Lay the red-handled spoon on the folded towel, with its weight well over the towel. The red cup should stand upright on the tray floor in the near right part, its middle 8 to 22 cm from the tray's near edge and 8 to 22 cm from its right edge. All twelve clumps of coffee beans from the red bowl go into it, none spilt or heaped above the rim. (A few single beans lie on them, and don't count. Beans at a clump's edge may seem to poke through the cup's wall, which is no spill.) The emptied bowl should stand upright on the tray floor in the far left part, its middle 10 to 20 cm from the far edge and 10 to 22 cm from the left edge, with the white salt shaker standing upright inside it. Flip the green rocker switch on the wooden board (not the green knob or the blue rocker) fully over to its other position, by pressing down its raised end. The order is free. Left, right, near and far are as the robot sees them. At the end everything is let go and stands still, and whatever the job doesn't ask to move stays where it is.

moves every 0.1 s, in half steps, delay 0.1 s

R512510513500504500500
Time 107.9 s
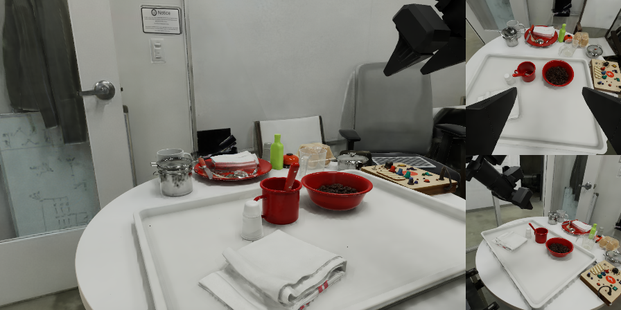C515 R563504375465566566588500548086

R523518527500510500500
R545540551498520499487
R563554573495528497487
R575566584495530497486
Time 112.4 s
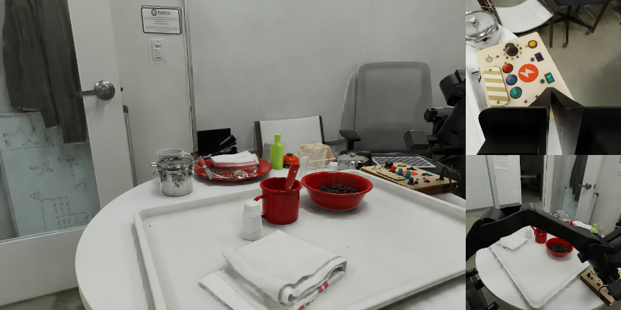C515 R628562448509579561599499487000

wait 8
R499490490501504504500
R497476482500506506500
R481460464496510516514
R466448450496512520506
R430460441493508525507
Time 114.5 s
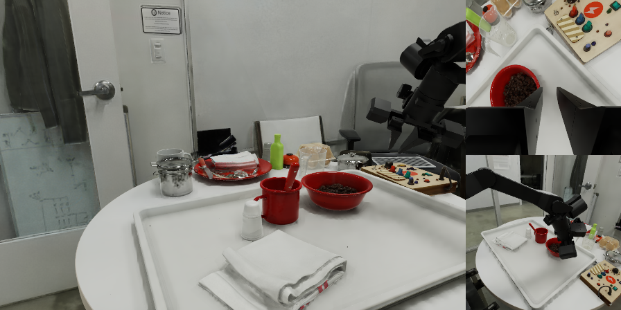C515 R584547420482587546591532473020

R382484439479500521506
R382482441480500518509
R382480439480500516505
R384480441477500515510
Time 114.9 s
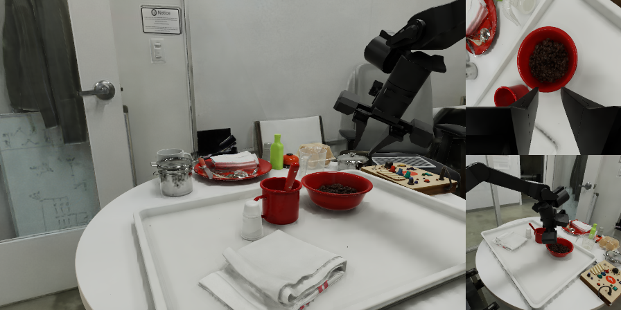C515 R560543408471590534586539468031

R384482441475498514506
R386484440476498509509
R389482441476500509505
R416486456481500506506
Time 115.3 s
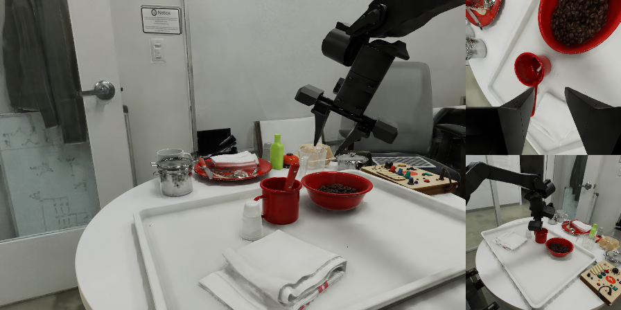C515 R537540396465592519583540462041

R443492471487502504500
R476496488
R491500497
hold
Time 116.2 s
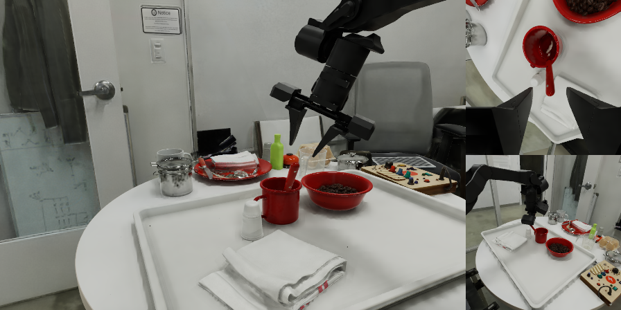C515 R527538391463592512582539458044

R489534503
R483548505
R481552506500502500500
R483552507
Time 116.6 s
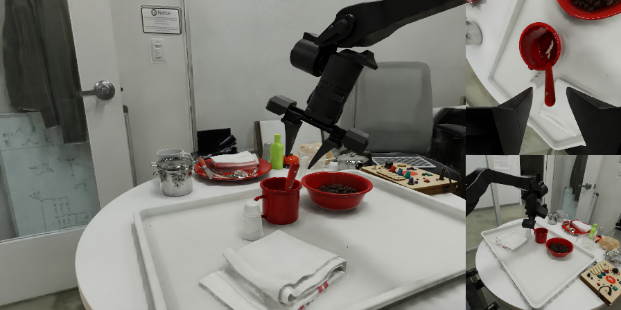C515 R525546392463592512582539458044

R485540505
R487532506
R492516502498502501460
R496506501500502500460
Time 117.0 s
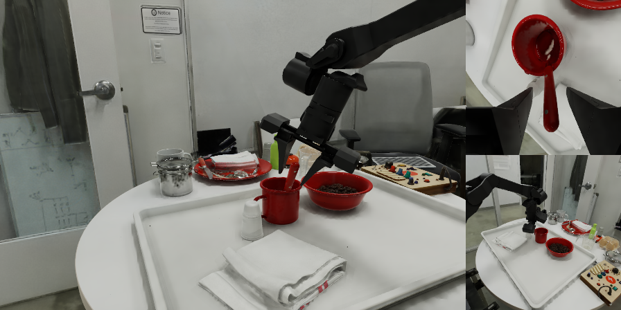C515 R523553393463592513582538457037

R500502500500500500470
R501500502500500500489
R500500500500500500490
R500500500500500500490
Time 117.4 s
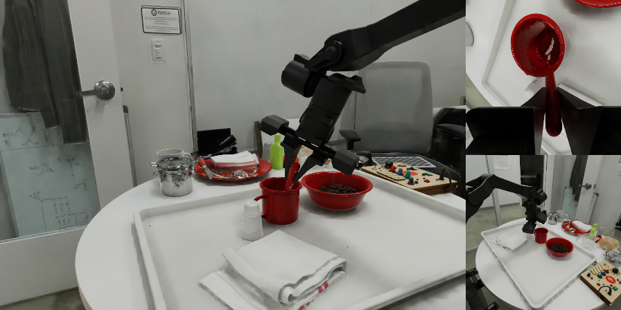C515 R522554393463592513582538457011

R501490496500500500490
R502480493
R504456484
R504432478
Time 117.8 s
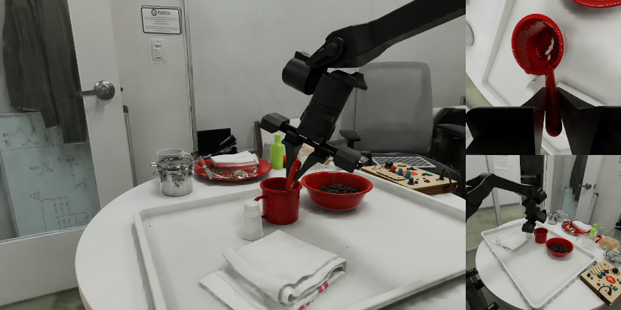C515 R523551392464592512582538457011

R505408469
R506398465
R506418458509490502490
R507442454519480501490
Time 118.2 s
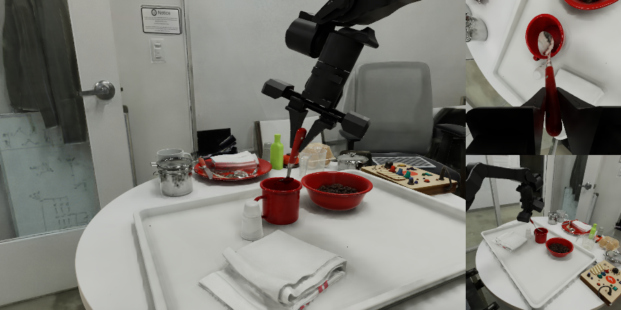C515 R524534386463592513582539458011

R503504441542458500490
R500546431561440501490
R502578424572432497490
R502582424576432496490
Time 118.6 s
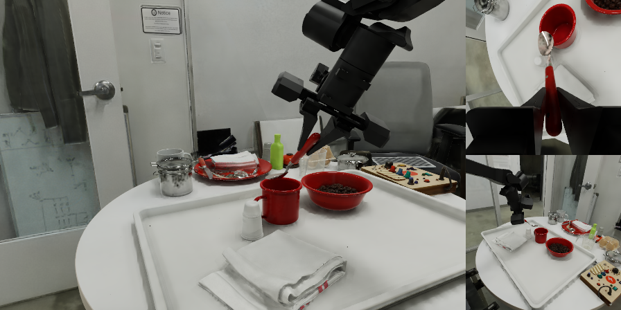C515 R524536373455585527588547499011

R502580422579434497490
R502582422580436495490
R502582422578444496490
R502582424576448496490
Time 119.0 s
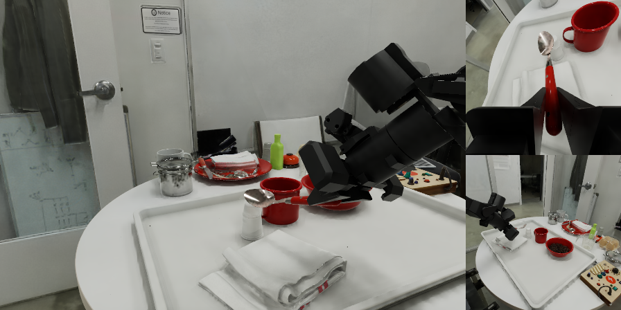C515 R525553357439567543574529560011

R504582449551466497490
R503582474527484498490
R502564491508496500490
R499542496
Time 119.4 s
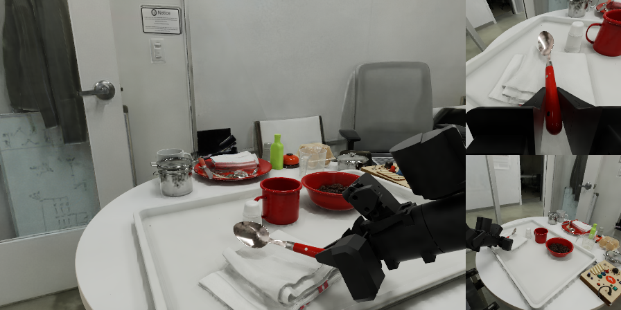C515 R526569348430553547559506580011

R498522501502500499518
R501508502500500500518
R502502499500500500517
hold
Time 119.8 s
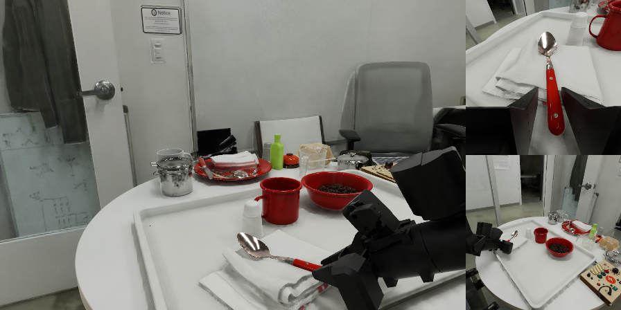C515 R526573348430553548559506581030

hold
hold
hold
hold
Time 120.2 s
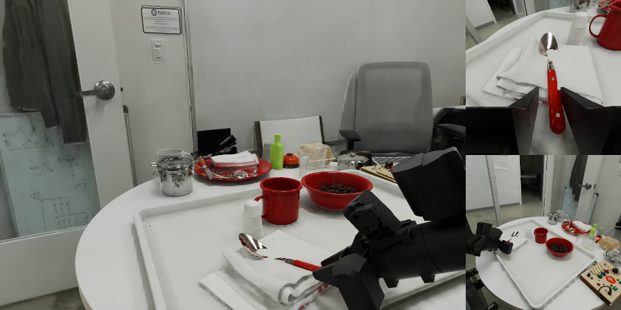C515 R526573348430553548559506581028

R503494497
R507488496
R516472491
R521458485501498498500
R523434485503492491500
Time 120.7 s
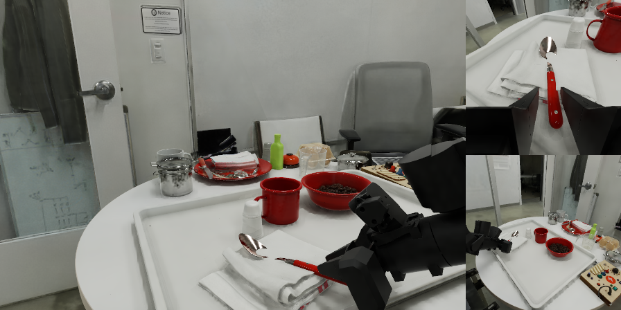C515 R528569347430553548559505581028

R522416489507484483500
R507432531508486479500
R494452571510488478500
R481472606510490478500
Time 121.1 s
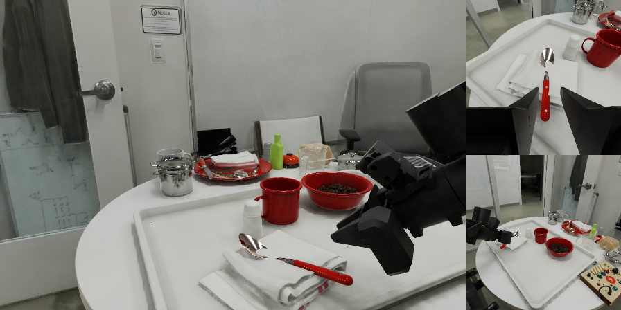C515 R530556349432559544552496586028

R477486618508490479500
R475490624507488481505
R475488626507486481505
R476488622507482483506
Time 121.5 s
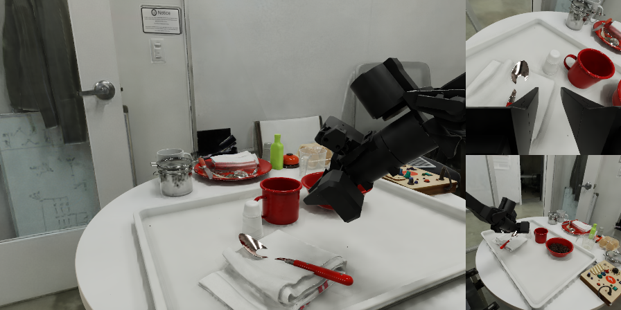C515 R526553372437566542543485589031

R475488618506480484500
R483492589503486489500
R487494560502490493500
R493498525
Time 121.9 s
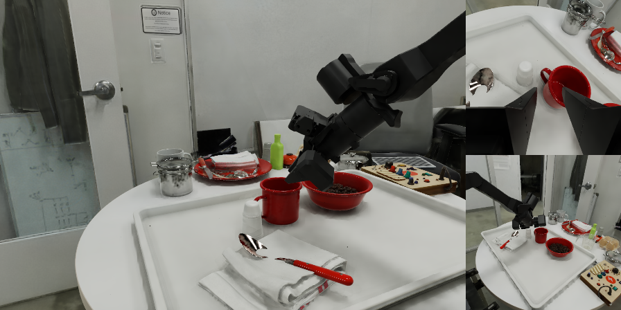C515 R521552393439571537531479593033

R498498509
hold
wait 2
R496508501
R492514502
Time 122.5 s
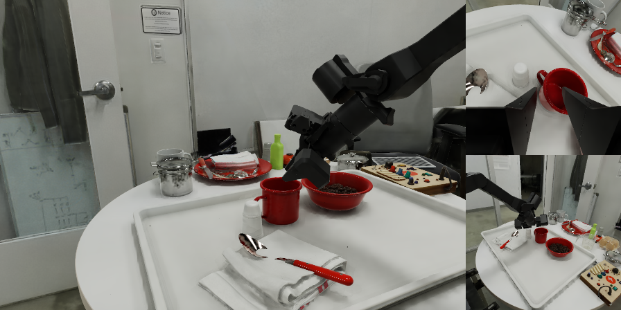C515 R521552395439571536529478593033

R487530506
R483540511
R479546513
R479542513
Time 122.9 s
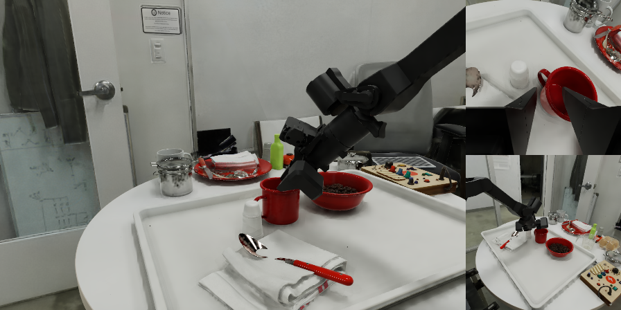C515 R518558396439571535529479593033

R482534510
R488526510
R493512506501500502467
R497504503501500502467
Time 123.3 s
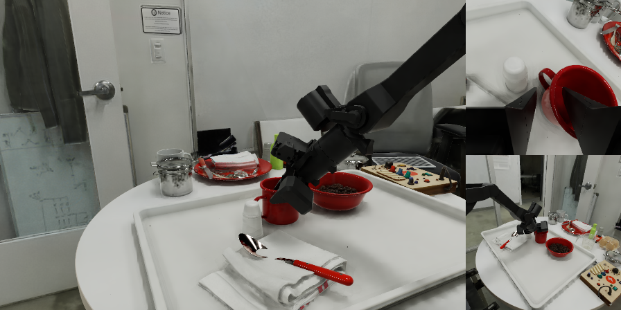C515 R515565398439571535529479593021

R498500501500500500480
R499500498500500500495
R500498500500500500495
R499502498500500500495
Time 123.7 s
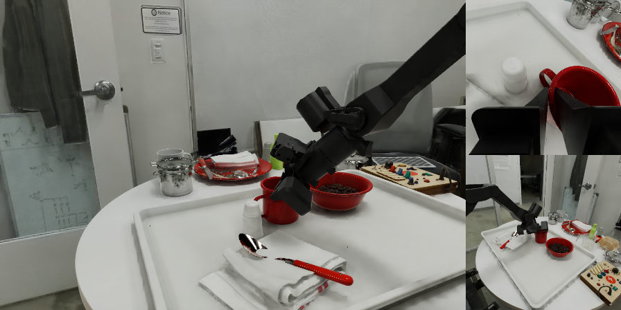C515 R515565398439571535529478593006

hold
hold
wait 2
R500490500
R502482499
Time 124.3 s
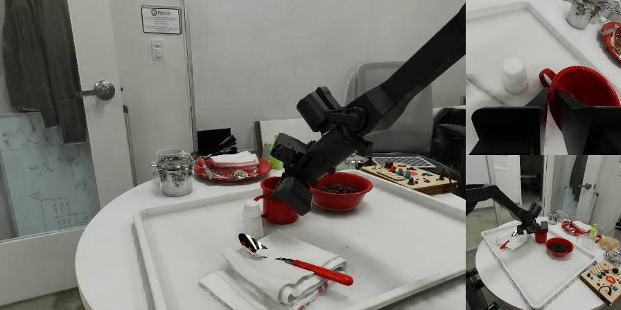C515 R515565398439571536529478593006

R502446499
R502414499
R518402497502506499495
R536410495500512500495
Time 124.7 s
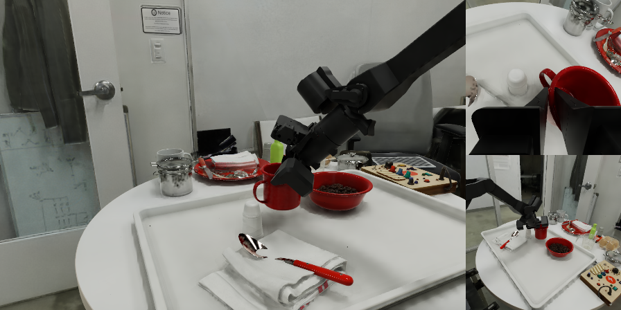C515 R515554397439571535529479593006

R580448489498524501495
R612476485498534501495
R628500483498540499495
R631508484498544499495
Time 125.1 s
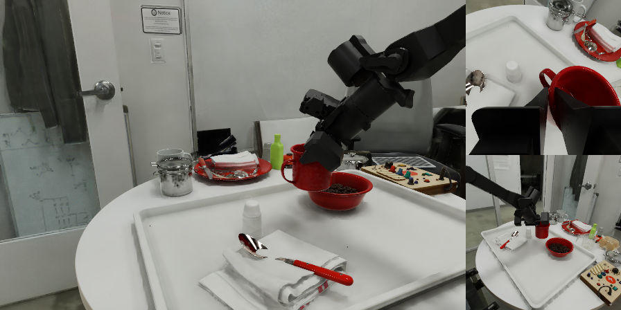C515 R532545395447572545546480587006

R630512482500544500495
R631512484500546500495
R629520484500546500495
R626528483501546502495
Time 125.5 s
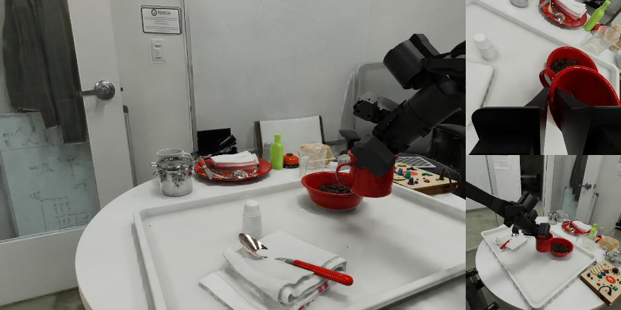C515 R558547392464573558570480569006

R600546487501538502495
R571560491500528500495
R532566497500514500495
R511566501
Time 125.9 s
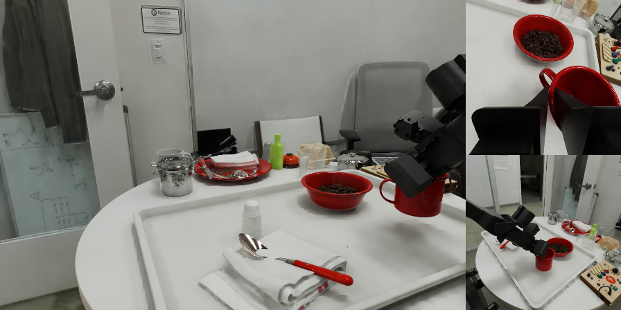C515 R576557389479573565584479550006

R499548502
R499530502
R499512502502500501525
R501504502502500499525
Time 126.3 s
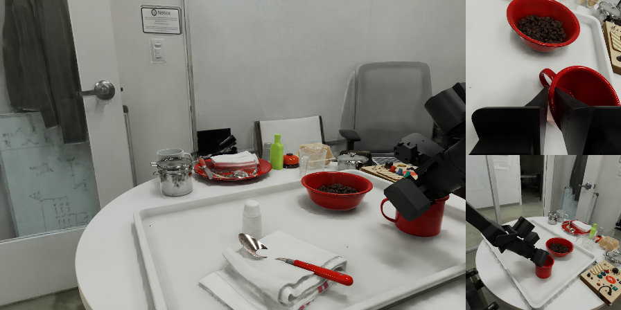C515 R576565389479572566584479549007

R500504500500500500521
hold
hold
hold
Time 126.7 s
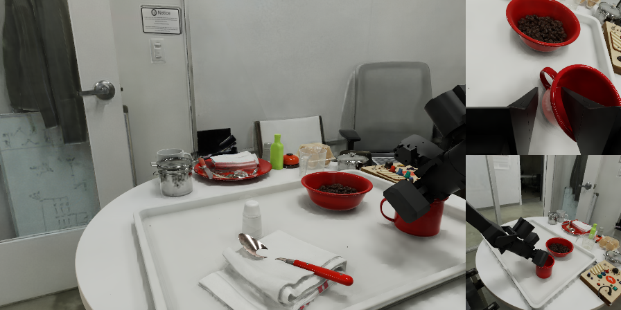C515 R576566389479572566585479549030

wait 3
R503490495
R503480491
R507458481499498498500
R509442474499496496500
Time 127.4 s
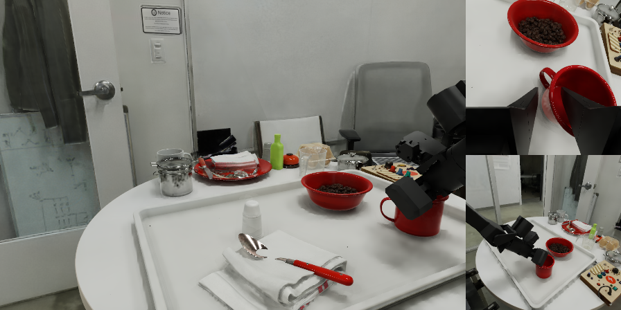C515 R577563388479572566585479549030

R506424477498482473500
R499418482498466451500
R463466517498446436500
R434520551496434430500
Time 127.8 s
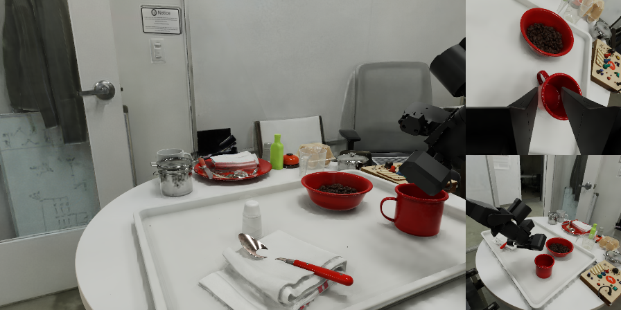C515 R576550385484577562568463563030

R417550571493428429500
R413552574493428429500
R436540557495446447500
R456526540495464464500
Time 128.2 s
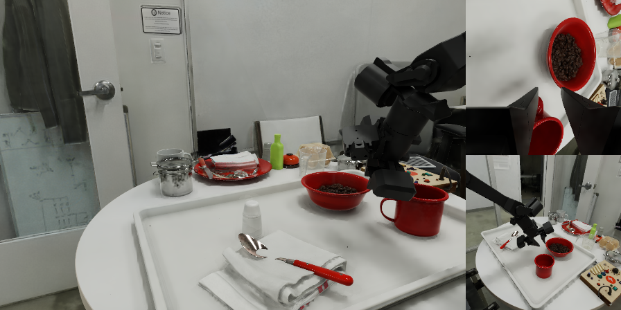C515 R561558397494585553509448585030

R480514518497484484500
R493504506500494494500
hold
hold
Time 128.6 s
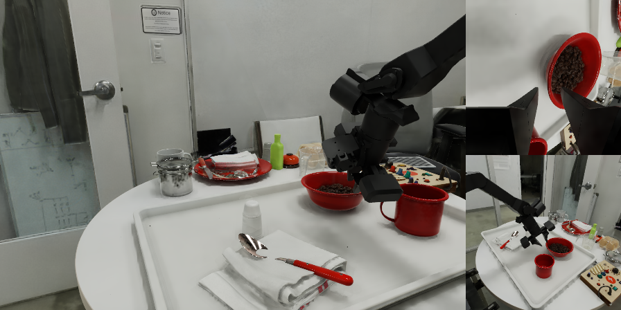C515 R557561401497586550493449586030

hold
R500510508
R500520515
R499540525
R498552534
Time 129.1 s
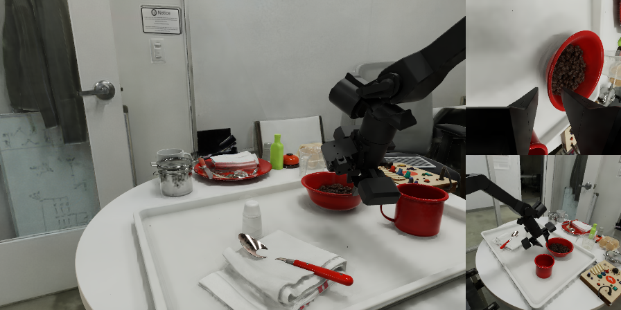C515 R557564403498586551493449586030

R498548530
R499536523
R500520513500500500471
R497508505498500501471
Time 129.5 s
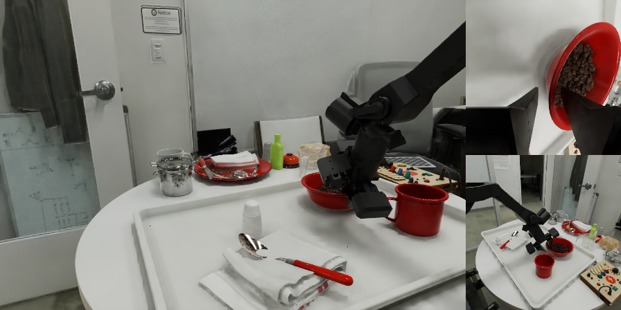C515 R557573408498586550493450586023

R498500501500500500485
hold
hold
hold
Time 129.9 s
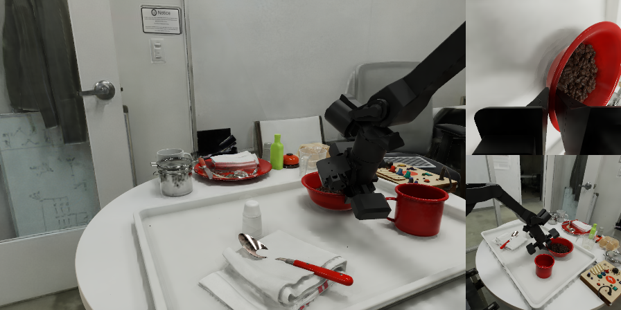C515 R557573408498586550493450586003

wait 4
R500492500
R499488498
R500460500
R499436502
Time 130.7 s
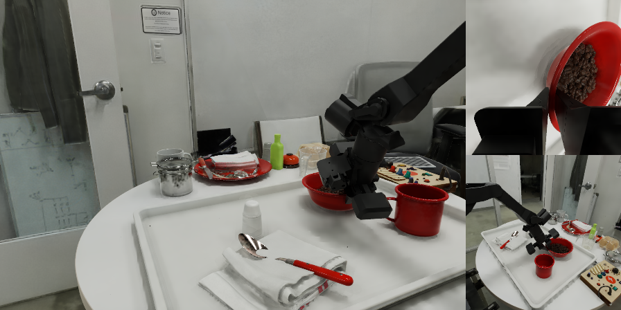C515 R557572408498587549493451587003

R497422503502508506497
R498424501500514508497
R497442497499532519497
R494454495498546528497
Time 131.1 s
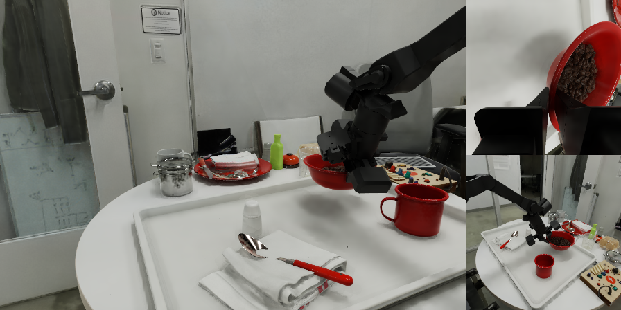C515 R557557408498587549504451587003

R492466494497556532497
R492468494497558532497
R492468494497558532497
R490468495497560532497
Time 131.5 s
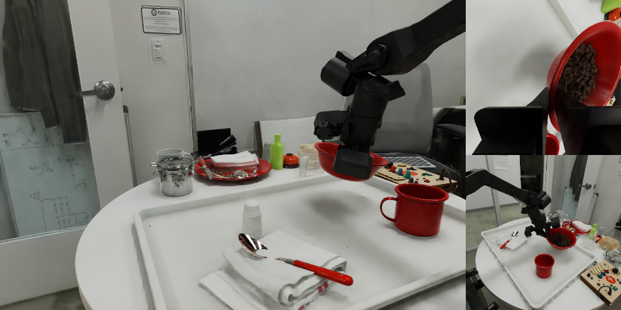C515 R555553406500588548543457580003

R489470493499560532497
R491470492499560532497
R492470494499560532497
R492466494501560533497
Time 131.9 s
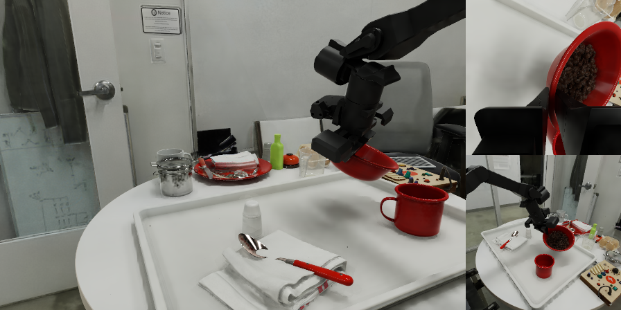C515 R553547405502589546579470554003

R492470494501560531497
R492472494501558531497
R494474495501544523497
R497484497500530515497
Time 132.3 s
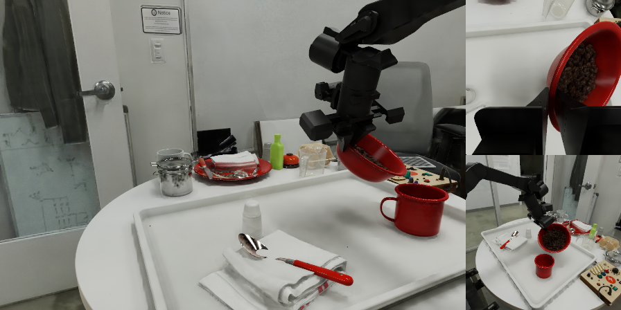C515 R552542404504589545598487517003

R498490501502514508497
R501496502501506504497
hold
R501494502
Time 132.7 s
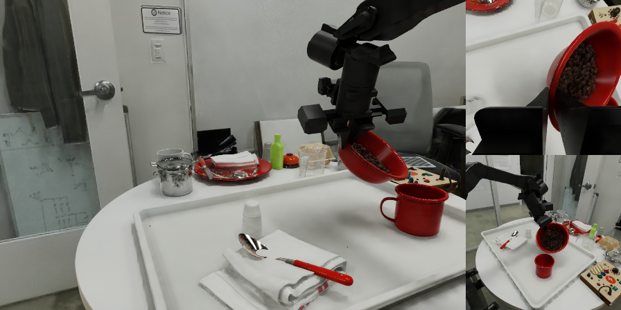C515 R551541404504589545599492507003

R498496501
hold
R504500499503500503497
R505500496506500507497
R512502490510498514497
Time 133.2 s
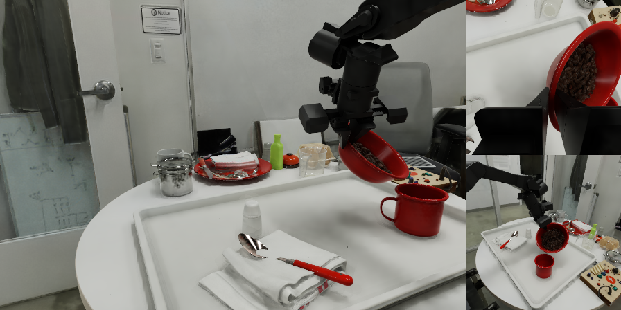C515 R552541403503589546600493507003

R517502487514498519497
R519496486516498520497
R515488487517498522497
R515488487516498518497
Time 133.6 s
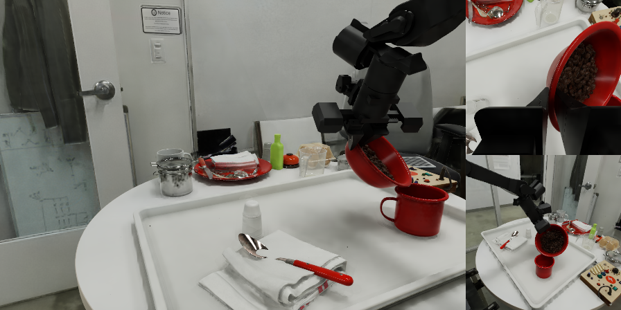C515 R555540401492584554600505508003

R511488488513500517497
R512490490513500517497
R512490490513500517497
R511488488513498517497
